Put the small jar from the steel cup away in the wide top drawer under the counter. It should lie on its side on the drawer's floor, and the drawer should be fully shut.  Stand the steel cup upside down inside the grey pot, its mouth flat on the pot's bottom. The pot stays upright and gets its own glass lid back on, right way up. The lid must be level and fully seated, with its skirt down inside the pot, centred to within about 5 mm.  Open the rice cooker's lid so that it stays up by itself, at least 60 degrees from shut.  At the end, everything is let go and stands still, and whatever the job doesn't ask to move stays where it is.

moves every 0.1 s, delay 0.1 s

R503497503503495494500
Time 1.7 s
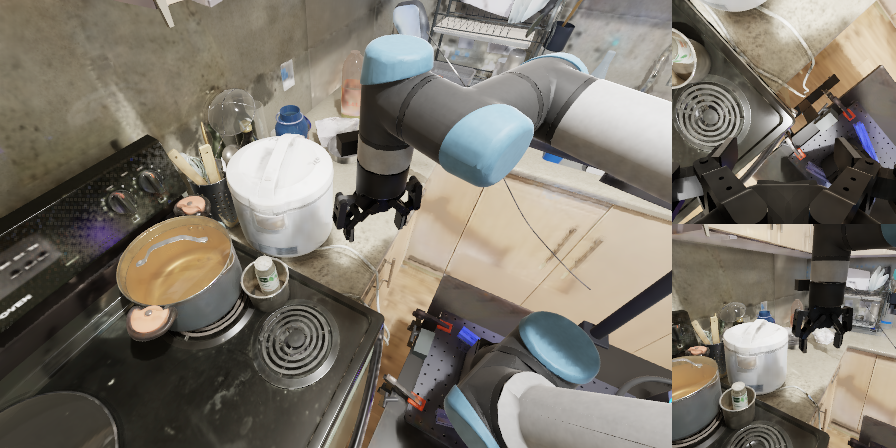C547 R516607343500600500595500530085

R505494506507491489500
R507492508510488485500
R507493508510488485500
R507492508510488485500
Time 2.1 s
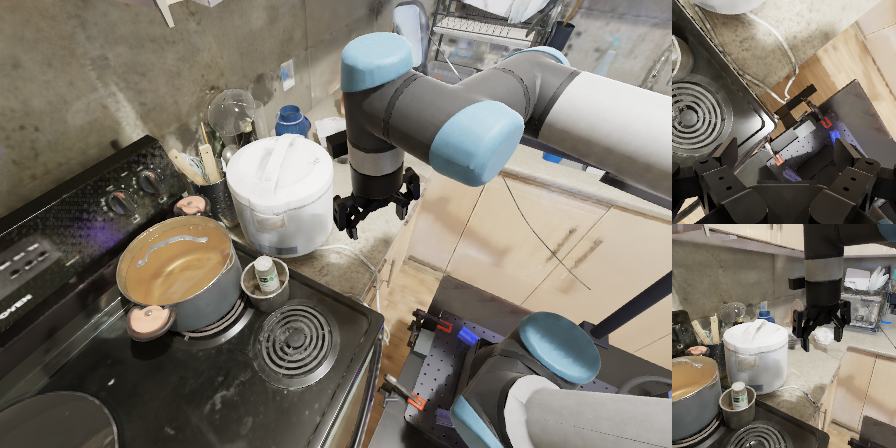C547 R518605345513599509591484539085

R507492508511488485500
R507492508511488486500
R507492508512488486500
R507492508512488486500
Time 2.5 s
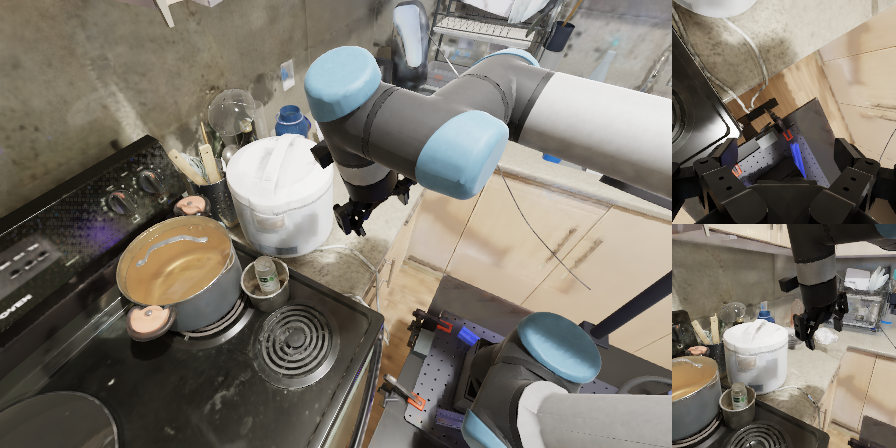C547 R520601349528592526579462548085

R507492508513488486500
R507493508513489486500
R507493508513490487500
R506493509514490487500
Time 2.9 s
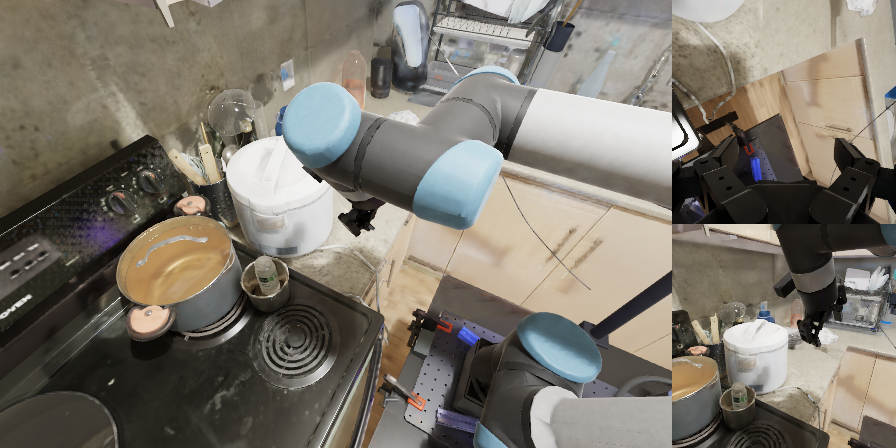C547 R523598352538580546564441550085

R506492509514490487500
R507492509515490486500
R507492508515491486500
R507492508515492487500
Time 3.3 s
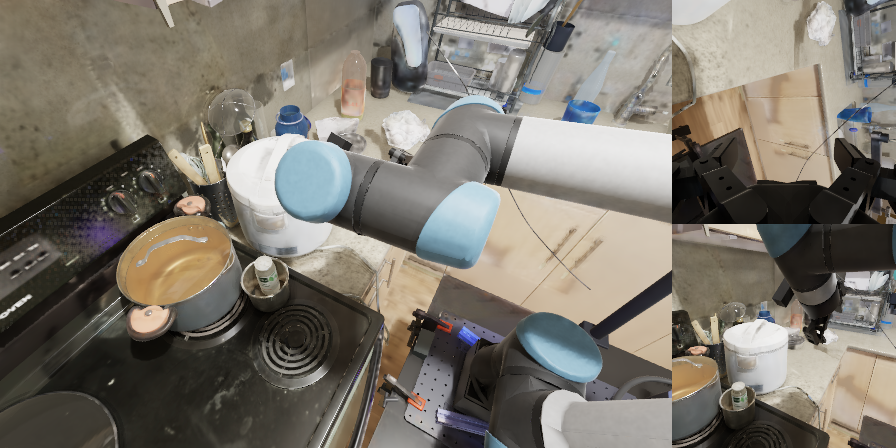C547 R525594356543563565547423544085

R507491508515493487500
R507491509516493487500
R507491509517493487500
R507491508517495487500
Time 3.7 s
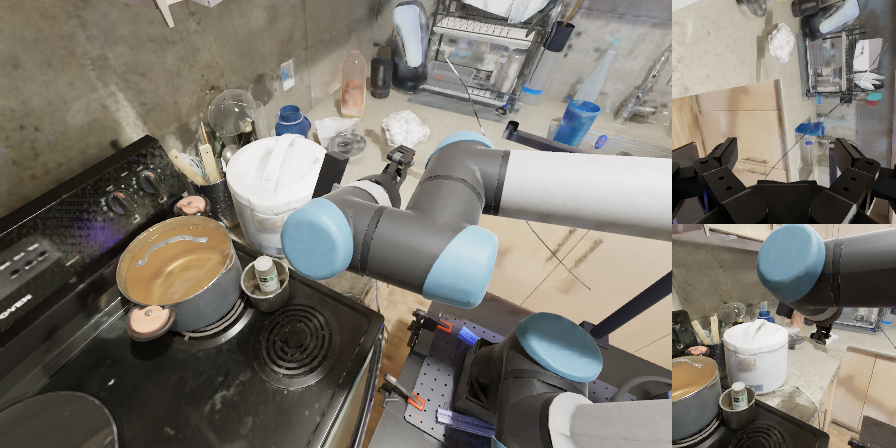C547 R527590359545541579530409530085

R508490508517496487500
R507490508517497487500
R507491509517497486500
R507491509517499486500
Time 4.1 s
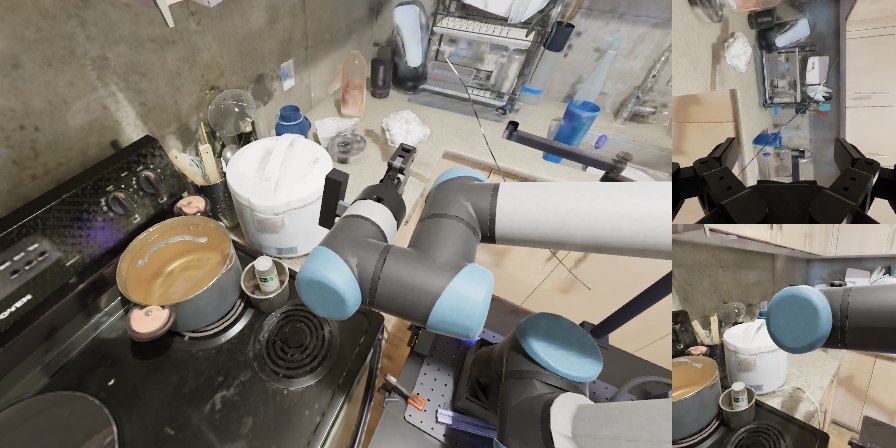C547 R529586362545518587515402513085

R508491509517500486500
R508490509516502486500
R507490509516503486500
R505495505510502491500
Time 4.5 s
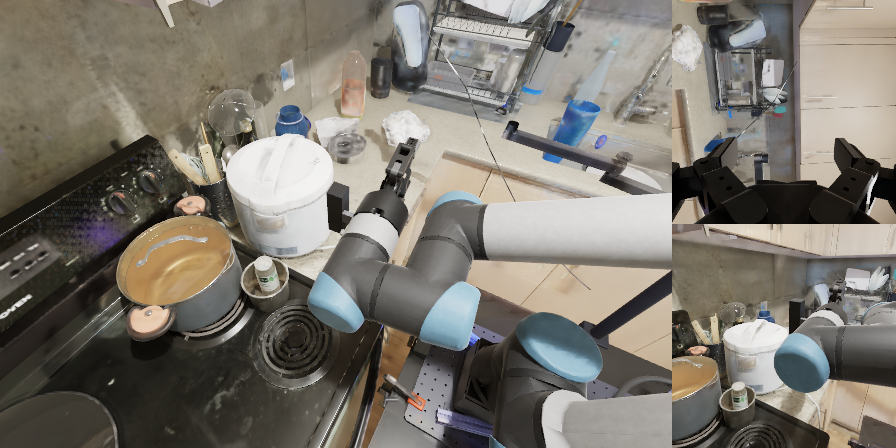C547 R532582366546488588496401488085

R502499502504501496500
R501502500
R501502500
R501502500
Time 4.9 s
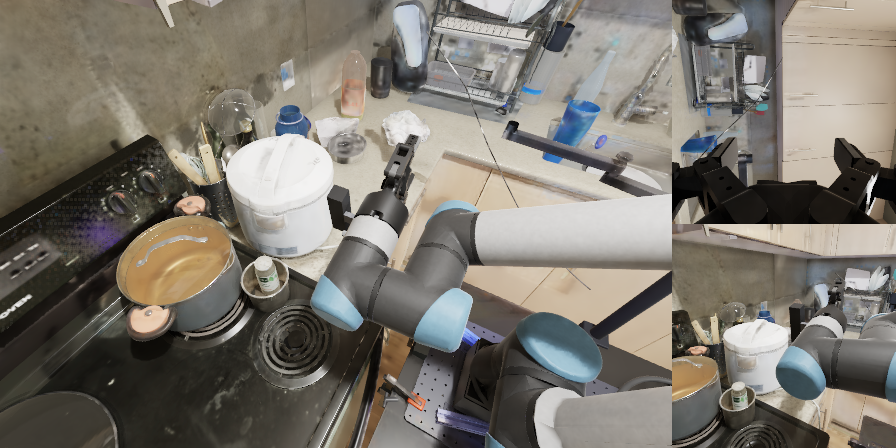C547 R533580366546480586491402482085

R501502500
hold
hold
R501502503500501497500
R502505511499504490500
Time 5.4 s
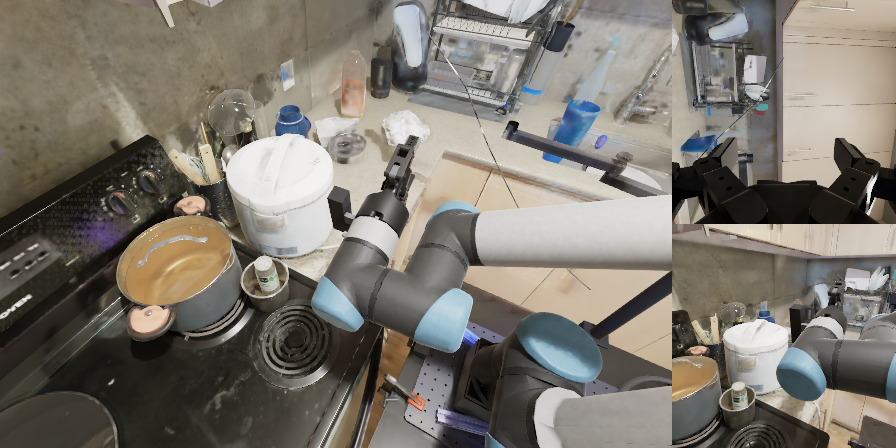C547 R533581366546480586490402482085

R504510523498508480500
R506517536496511470500
R509526549493513462500
R512538560489514456500
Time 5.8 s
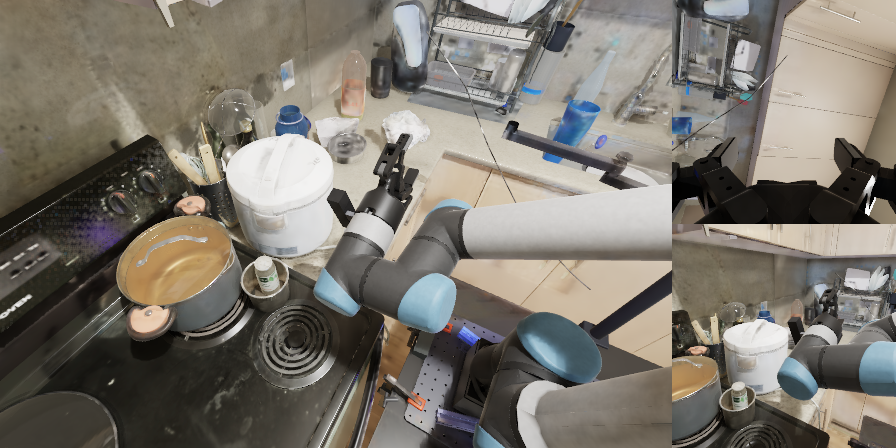C547 R534584374548471583468406486085

R517553568483514452500
R524570573477512451500
R533587573471510452500
R544604567465507456500
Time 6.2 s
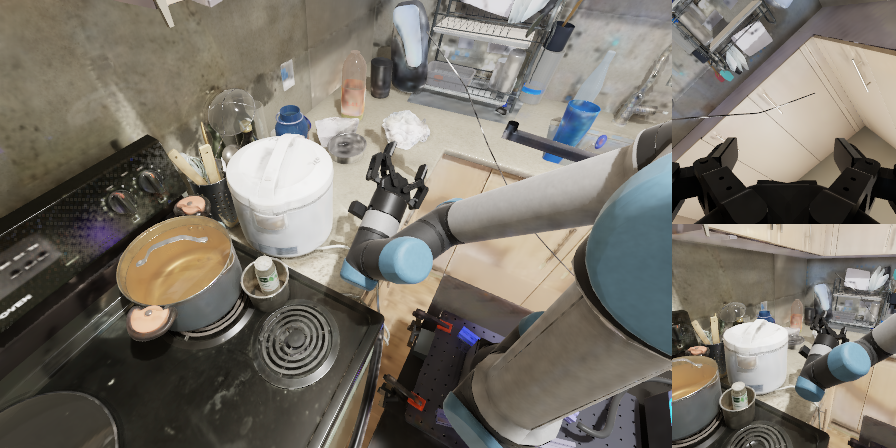C547 R542606401540461583416447515085

R553617554461505462500
R558623537459503471500
R558623519459501479500
R555616502461500486500
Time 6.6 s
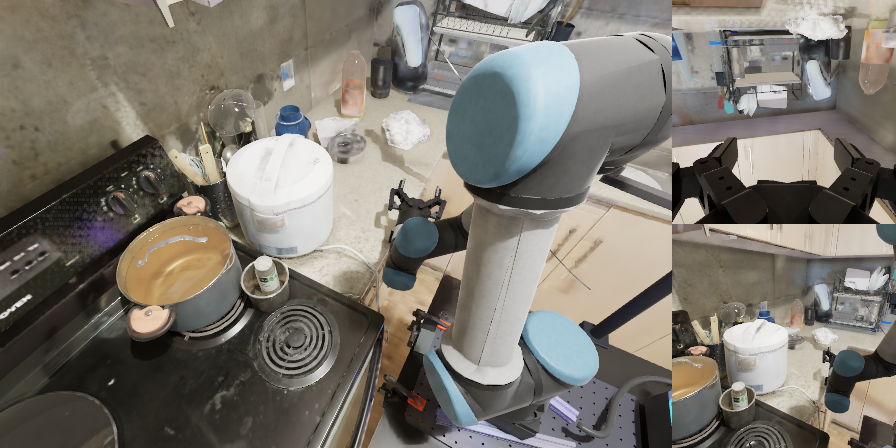C547 R558643419532484593405497532085

R547602488465499492500
R536583481471499497500
R524561481478499500500
R514538486486500500500
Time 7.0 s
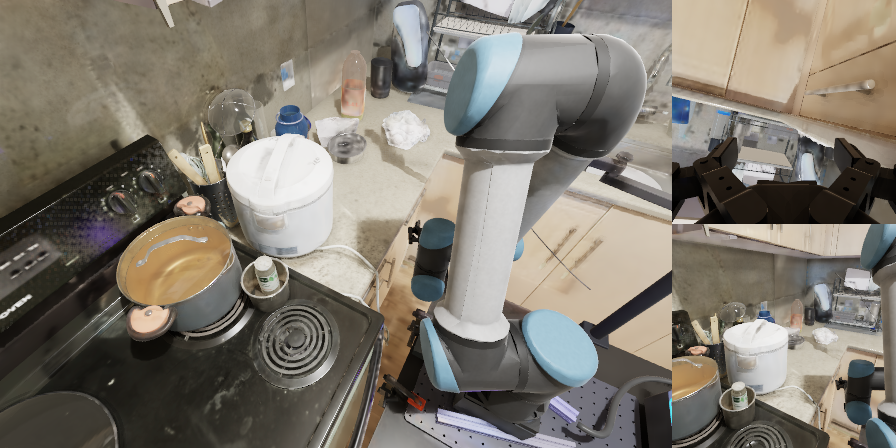C547 R577684416531526591406524525085

R505517493494500500500
R501505498
hold
hold
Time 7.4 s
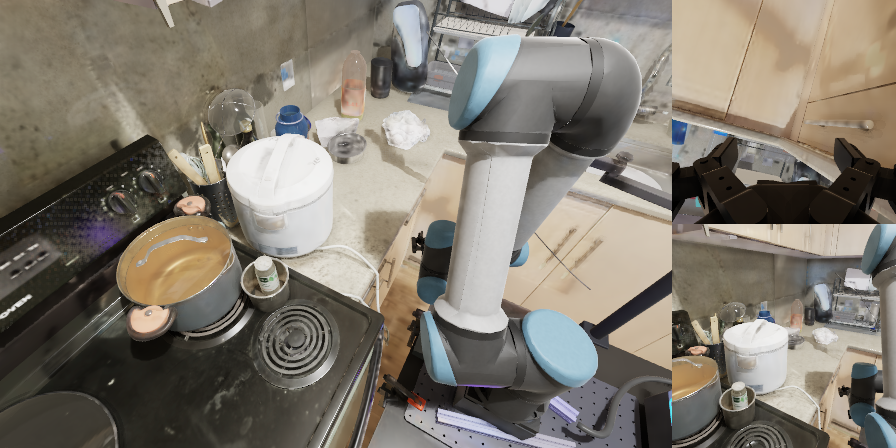C547 R580690413531534589406526523085

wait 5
R492507512501497503500
R473524538505492509500
R455540557507488514500
R456539549506489513500
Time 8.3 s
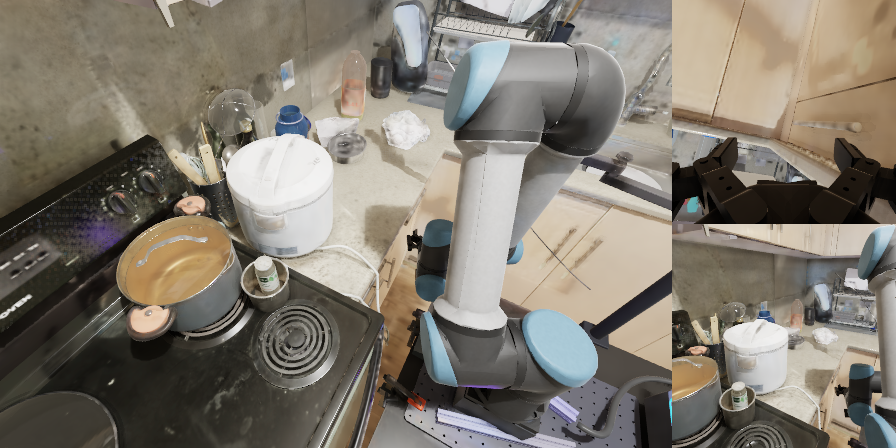C547 R577693418527534590404522520085

R475521525503494507500
R493506506501498502500
hold
hold
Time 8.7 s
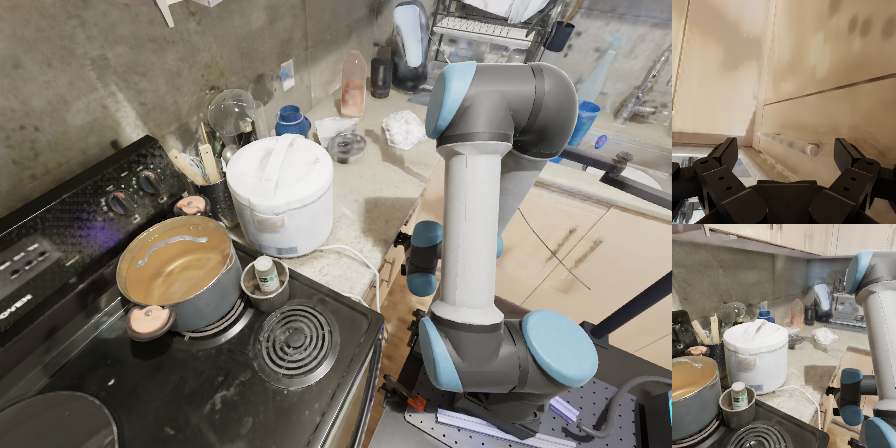C547 R566703431514531594401510512085

hold
hold
R502499506
R504499511
R506499515
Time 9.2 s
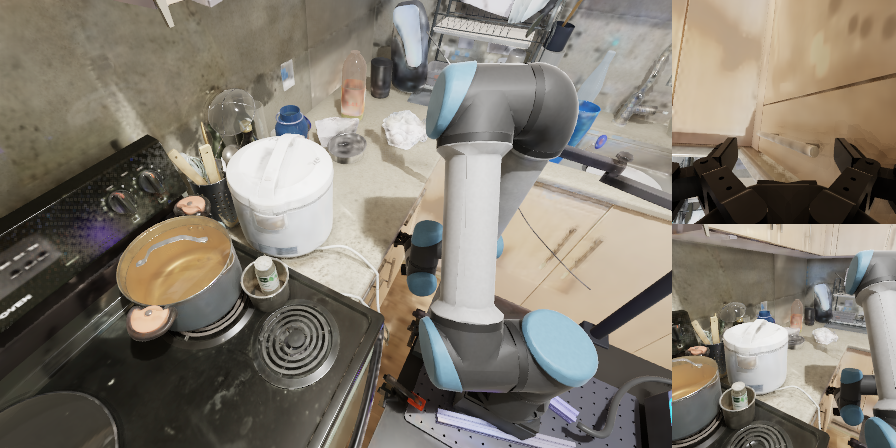C547 R566703431514531594401510511085

R506499516
R506500514
R504500509
R502500503
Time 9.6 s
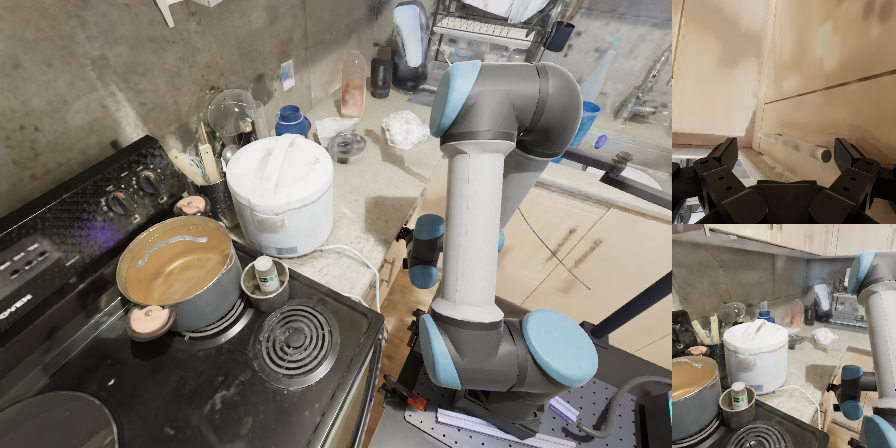C547 R568703437514531594401510511085

R506500498498500498500
R512499495496500496500
R516498493494500495500
R516498492494500495500
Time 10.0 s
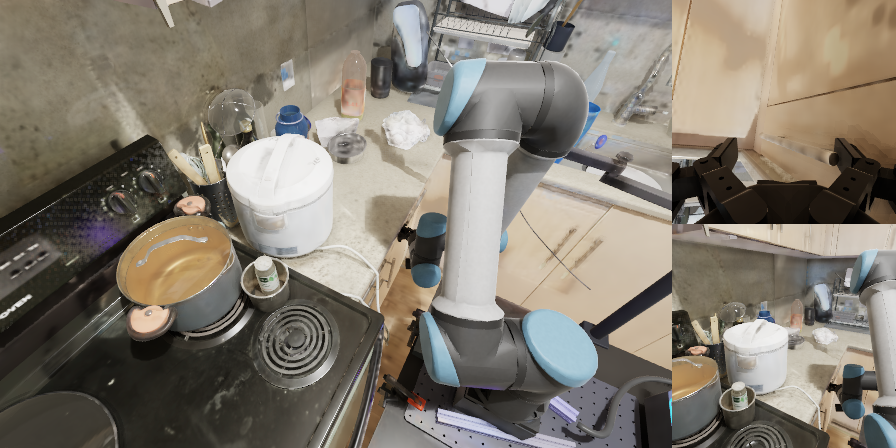C547 R570703436515534593401513511085

R516498492494500495500
R514498494495501495500
R514497494495500494500
R514497494495499493500
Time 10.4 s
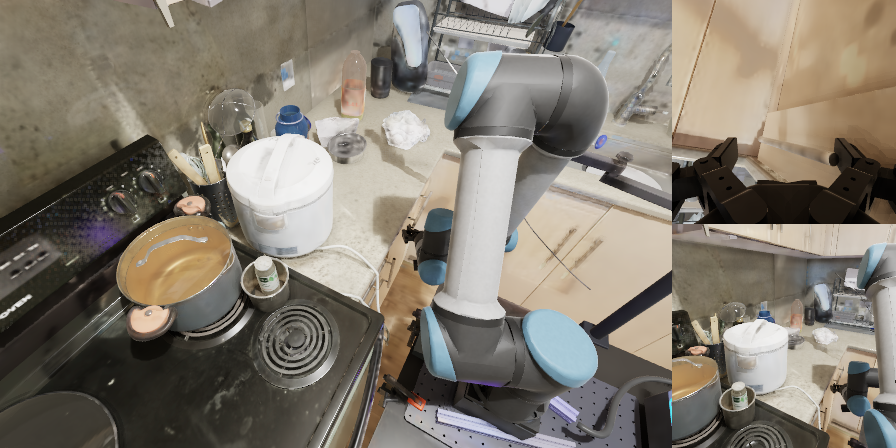C547 R575703433517539590402520509085

R516496493495498492500
R516496493495498492500
R513497494496499493500
R513497494496499495500
